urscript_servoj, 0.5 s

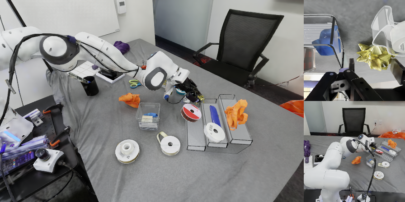R joints 0 86 -39 -53 16 168 38, 833 -351 31, 48 -52 -71, 73 68 -1, 61. Camera 301 -730 599, 38 63 -68, 81 -58 -8
servoj([-0.0071, 1.4927, -0.6724, -0.9256, 0.2734, 2.9357, 0.6545])
rq_move(78)

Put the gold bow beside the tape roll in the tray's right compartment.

servoj([-0.0191, 1.5347, -0.6992, -0.8465, 0.2727, 2.8917, 0.6890])
rq_move(79)
